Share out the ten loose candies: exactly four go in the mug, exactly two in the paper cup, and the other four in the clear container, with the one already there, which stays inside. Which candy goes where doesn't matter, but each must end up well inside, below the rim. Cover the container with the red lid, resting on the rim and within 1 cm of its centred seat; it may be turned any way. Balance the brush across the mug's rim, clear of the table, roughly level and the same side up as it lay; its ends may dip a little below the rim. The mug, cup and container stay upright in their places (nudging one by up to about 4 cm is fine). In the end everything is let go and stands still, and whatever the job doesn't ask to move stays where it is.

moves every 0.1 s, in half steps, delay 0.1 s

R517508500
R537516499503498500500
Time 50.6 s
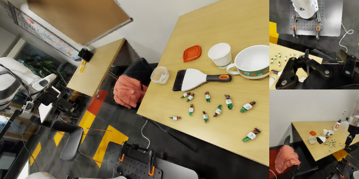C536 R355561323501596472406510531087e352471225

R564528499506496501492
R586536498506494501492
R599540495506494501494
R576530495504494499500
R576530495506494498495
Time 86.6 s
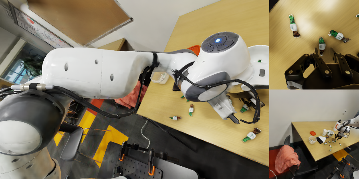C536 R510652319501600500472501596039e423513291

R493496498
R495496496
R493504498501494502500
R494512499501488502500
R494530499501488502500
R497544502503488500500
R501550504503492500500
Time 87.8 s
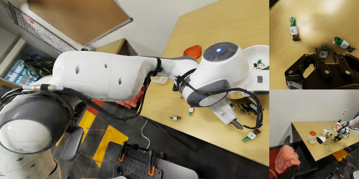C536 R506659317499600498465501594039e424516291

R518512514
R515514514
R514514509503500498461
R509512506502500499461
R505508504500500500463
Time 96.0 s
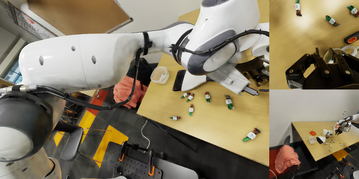C536 R520634326503600500457501590034e422510288

R430512407
R430514410503500500500
R432518413503500500506
R433520418504500499506
R435522421
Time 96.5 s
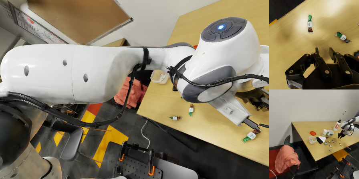C536 R511640309501600498457502590038e421503283

R448510444506502498500
R452510456507502500500
R457510467507502500500
R461512472509502498500
R464512475508502497500
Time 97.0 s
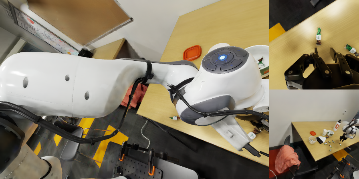C536 R505646297499600497456502590040e421502280

R469510479508502497500
R472504483508502497500
R477504490508504497500
R481504494508504497500
R483506498508504497500
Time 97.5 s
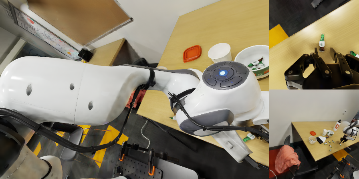C536 R502649293499600497455502589040e422502279

R483510498508502497500
R485514496506502495500
R486512498505502496500
R488508501505504496500
R491504502505504496500
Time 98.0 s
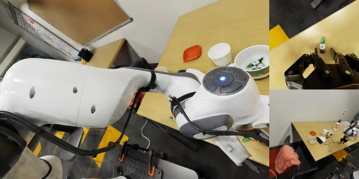C536 R501651292498600498455501589040e423502278

R492500503506504495500
R494500505506504495500
R492500503506504495500
R491498502505502496500
R492496499
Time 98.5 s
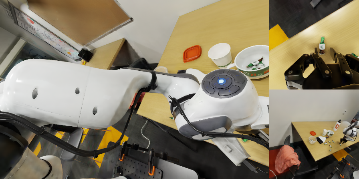C536 R501652292500600499456501590040e423502278

R494494499
R496490501
R497490502
R497490502
R498494501
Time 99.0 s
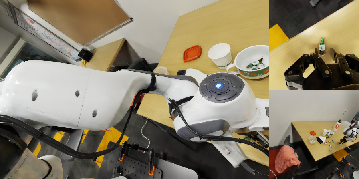C536 R500652292501600500456500590040e423502278

hold
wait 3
R502516499
R500528497498502501500
R503544498
R504558499
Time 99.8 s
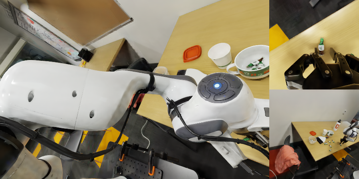C536 R499652292500600500456500590040e423502277

R508558501
R514554502
R520540503
R521528504
R521520504
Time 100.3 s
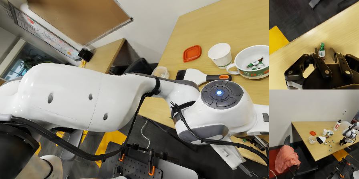C536 R497658291499600500457500590040e425505278

R521516504
R519516506
R518516504
R515516504500502497460
R511514502502502499460
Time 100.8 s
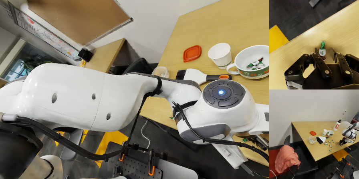C536 R499659292500600500457500590039e426506278

R506510501500500500462
R503504500500500500472
R500500500500500500481
R500500500500500500482
R500498500500500500482
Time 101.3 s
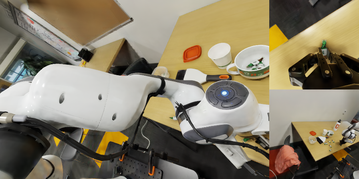C536 R500660292500600500458500591018e426507279

R500498500500500500482
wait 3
R497480500500498500490
R498460501500496500490
R510422523500488500490
R517386542500480497490
R527370572500474500490
R531368594498470501490
R530394593496472501490
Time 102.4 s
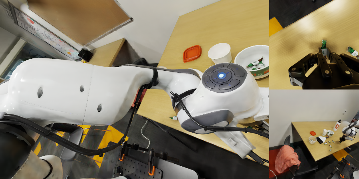C536 R506649300504600503450499587018e424504279

R530422583494476502490
R527446570494478502490
R519466546492484503490
R525474546491484502490
R531480554493482500490
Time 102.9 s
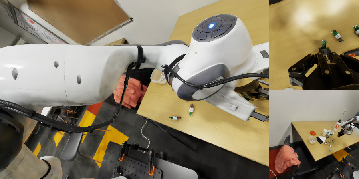C536 R513635317505600505439499579018e421501281

R536480568493480500490
R529486556493484500490
R533488557491484502490
R537490562491484502490
R541490571493482500490
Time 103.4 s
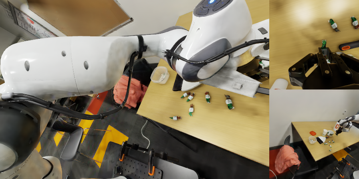C536 R518632328505600506433499574018e422505284

R536492558493484500490
R537498559492484499490
R541504564492482499490
R545506573492480499490
R537506559492484499490
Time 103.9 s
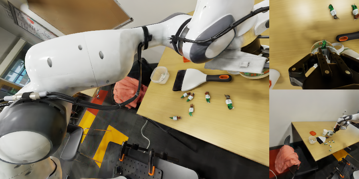C536 R525630342505600507425499566018e426515288

R539520561490484497490
R541534561490482497490
R539536558490482497490
R530550540490488497490
R521556522490492497490
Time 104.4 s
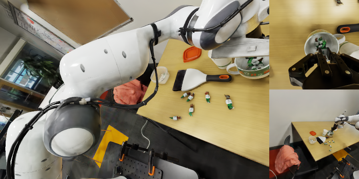C536 R531634353505600508420499560018e429529291

R513554510490494497490
R508546504490494497490
R506532501492496499490
R506516498492496499490
R505510496492496499490
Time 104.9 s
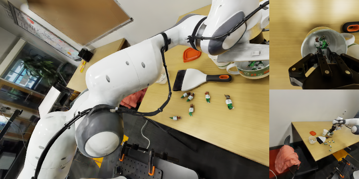C536 R533645356506600508418500558018e431544293

R502508496492496499490
R499510496492496499490
R496512495492498499490
R496514495492498499490
R499512496492498499490
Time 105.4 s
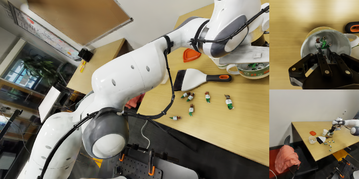C536 R533648356506600508418500557018e431548293

R500506497493498498490
R500500497493498498490
R500496497493498498490
R502494499493498498490
R502494499493498498490
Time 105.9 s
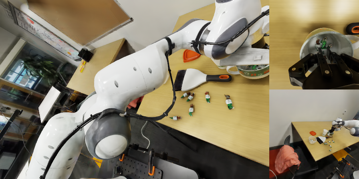C536 R533650356506600507418500557018e431549292

R499496498494498499490
R496498498
R494500499
R496500501
hold
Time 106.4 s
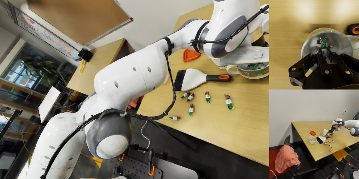C536 R534649355506600505417503555018e431550293

hold
hold
hold
hold
hold
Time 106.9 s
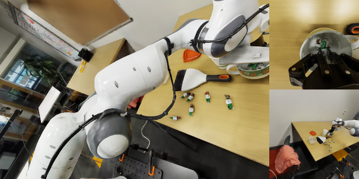C536 R533649356506600505417502556018e431550293

hold
R500500497500500500514
R500500497500500500509
R500500497500500500509
hold
hold
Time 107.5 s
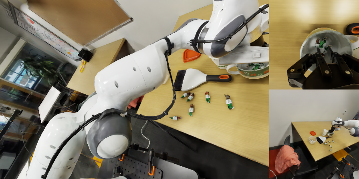C536 R533649356506600505417502556027e431550293

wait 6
R500482497
R500466500
R497430500
R493400498498496501500
R465392477497490502500
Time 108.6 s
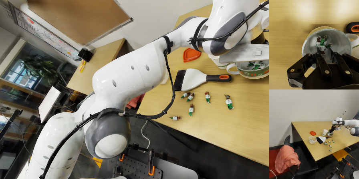C536 R535645356507600505417503556027e431547293

R433400455495484506500
R407432440493480508506
R391458432495480506506
R384480430496480505505
R381498432496478505500
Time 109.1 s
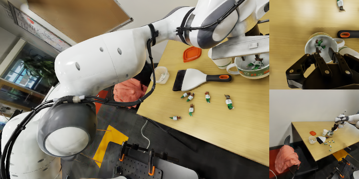C536 R528632349505600503414503551033e428525291

R382506434498478504500
R387508437500478503500
R394514442500478503505
R399520446500478503505
R408524452501478502505
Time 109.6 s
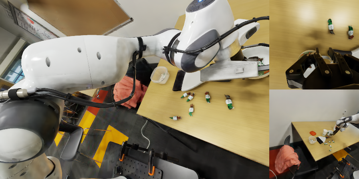C536 R511637337501600500409501542036e423510288

R433514468503484500500
R446518475503484498500
R460518483503486498500
R465522487504486499500
R472520489504486499500
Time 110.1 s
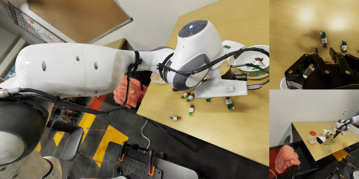C536 R501644331500600499407500536039e421505286

R480516493504488499500
R485510496503490498500
R491510502503490498500
R495510506503490498500
R499512508506490498500
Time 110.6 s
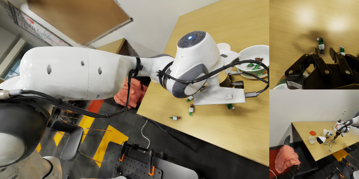C536 R496648328499600498405499532039e421505286

R502516509506492498500
R502520509506492498500
R504516509505492496500
R504512512505494496500
R504506512505494496500
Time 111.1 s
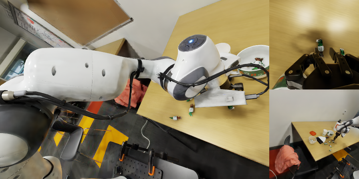C536 R495651327498600498405499530039e422506286

R504502512505494496500
R506500511505494496500
R506500511503494498500
R504502509
R504502505
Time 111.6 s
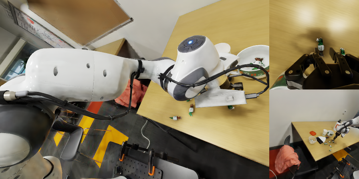C536 R496651328499600499404500529039e422507286

R502502503
hold
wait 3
R503514500
R503526500
R503540500
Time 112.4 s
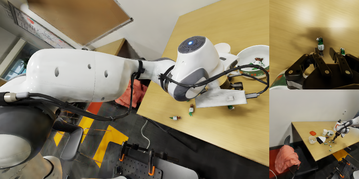C536 R496651328499600500404500527039e422507285

R506550501
R507546502
R508538504
R509522506
R509508506
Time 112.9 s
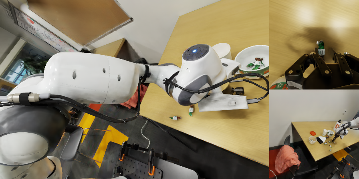C536 R495660328499600499404499527039e425512287

R508500504
R507498502
R504498502
R504498502
R503500500500500500461
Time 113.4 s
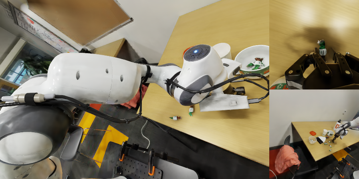C536 R496660328500600500404500527039e425513287

R501500502500500500461
R500502500501500502463
R500502500501500502473
R500502500500500500480
R499502498500500500480
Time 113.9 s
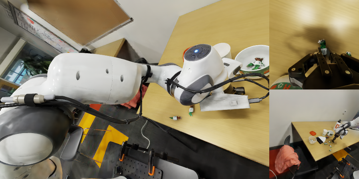C536 R497660328500600500404500527020e425513287

R497502500500500500480
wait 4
R498484501
R498468501
R501428512
R505390524500498500490
R511362547
R511350564500496500490
R515362586
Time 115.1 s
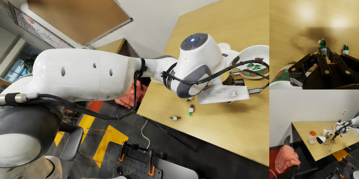C536 R499649333501600502403500526020e423509286

R516380598
R518412597496500501490
R520436590
R525452584497502500490
R531468584
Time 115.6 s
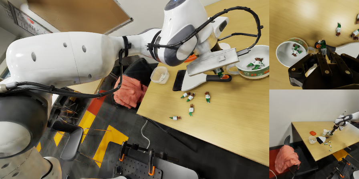C536 R503630352501600503402501522020e419506289

R533476587
R533482587
R526488568
R524494562496504498490
R523496558
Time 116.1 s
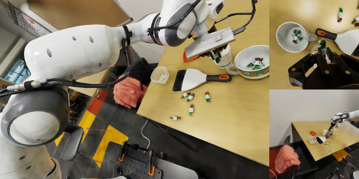C536 R507626366502600504402501521020e421514294

R521496554
R519494551
R517494545497502500490
R513494538
R511498532
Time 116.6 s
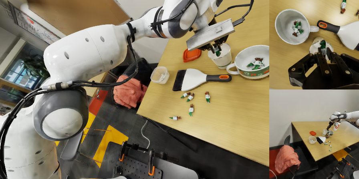C536 R510626374502600504402501521020e422523298

R508500527
R505502524
R505504524
R501502522
R500498517496504498490
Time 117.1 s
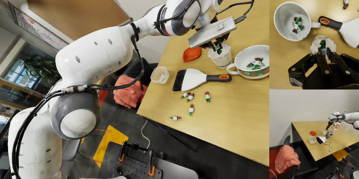C536 R512628377502600505402501520020e423529299

R498494514496504498490
R497490510494504499490
R496488508494504499490
R495488506496504501490
R495490506
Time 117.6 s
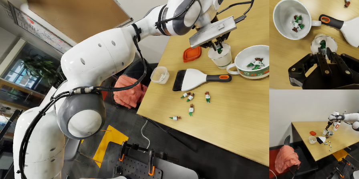C536 R513629378502600504402501520020e424532300

R496492505
R498494504
hold
hold
hold
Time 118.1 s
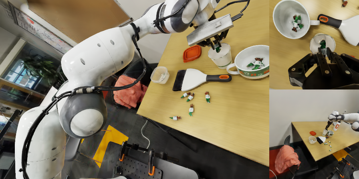C536 R512627380502600503402501522020e423533301

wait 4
R500512497
R500524497
R499544498
R500556500
R502558503
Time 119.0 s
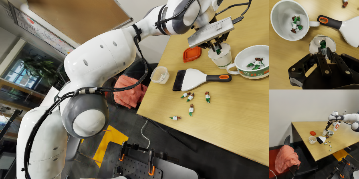C536 R512630379501600502402501522020e423534301

R508542507
R512534509504500495490
R513528510505500494490
R513524510505500494490
R512524509504500495490
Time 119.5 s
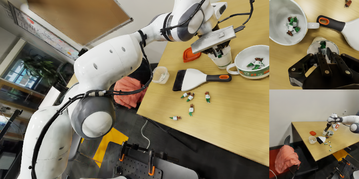C536 R511638378500600501402500522020e424539302

R510524510
R512516509504500495490
R510518510504500495490
R510518510504500495490
R510516510504500495490
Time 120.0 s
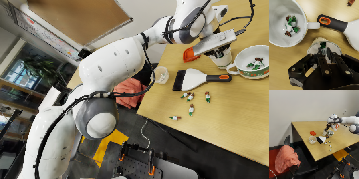C536 R511642378500600501402500522020e424542302

R510512510504500495490
R510508510504500495490
R510504510504500495490
R510504510504500495490
R508504507
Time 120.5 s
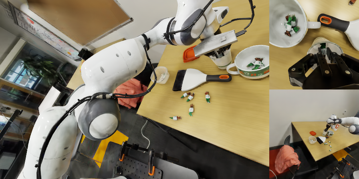C536 R511644378501600501402501522020e424543302

R504504505
hold
hold
hold
hold
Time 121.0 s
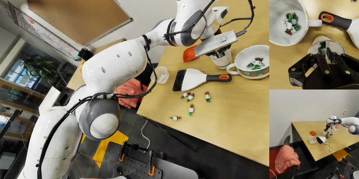C536 R512644379503600502402502522020e424544302

hold
R500500497500500500514
R499500498500500500507
R499500498500500500507
hold
hold
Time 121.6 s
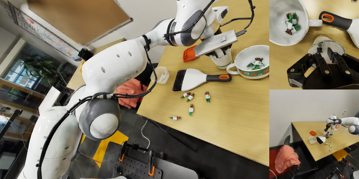C536 R512644379503600503402502522027e424544302

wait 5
R498482497
R498466497
R498426497
R495388494
R479368478498498504500
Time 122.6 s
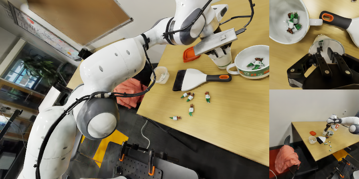C536 R513642380504600503402503522027e424542302

R459364459496498505500
R434400432494498509506
R418438414494498509506
R415468411495496506500
R414498409496496505500
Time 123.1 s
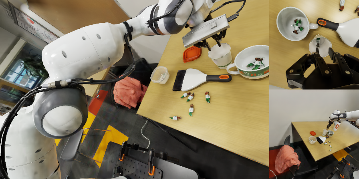C536 R509623375504600503403503522033e421520298

R415514411496496505500
R418520414498494504500
R421526419498494504500
R427528423500492503500
R430530427500492503500
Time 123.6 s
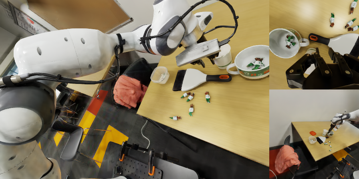C536 R496629361502600501403502523033e416506293

R437536433500492503506
R440540437501492502506
R447540443501492502505
R463522461501492502500
R471520469501492502500
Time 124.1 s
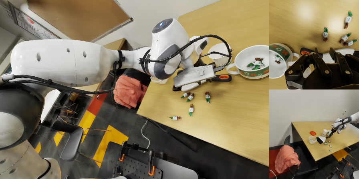C536 R485640349500600500402501522039e414502291

R480518477501494502500
R483518480501494502500
R487518482503494500500
R490516487503494500500
R496514491503494500500
